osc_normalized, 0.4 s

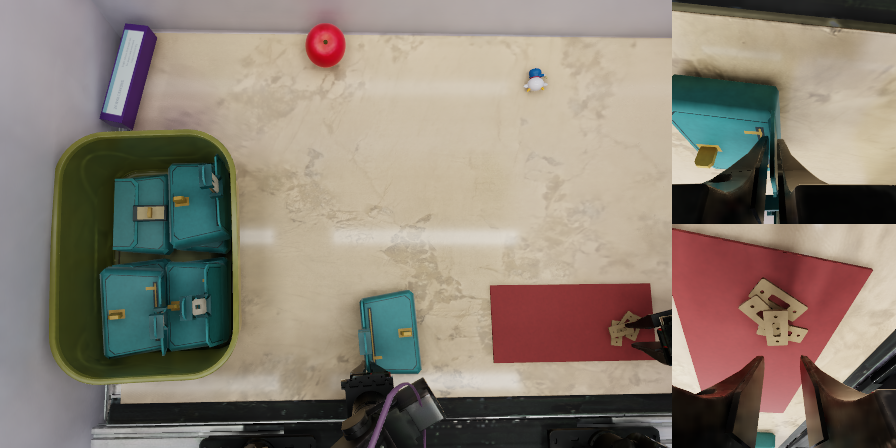R 201 -371 51, -2 1 -100, -98 -22 2, 32. L 151 116 64, 7 -9 -99, -7 99 -9, 3. Camera 307 199 870, 12 -4 -99, -1 -100 4

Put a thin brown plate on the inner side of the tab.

[0.003, -0.003, -0.061, -0.002, -0.003, 0.001, 0.26, 0.000, 0.000, 0.000, 0.000, 0.000, 0.000, 1.00]
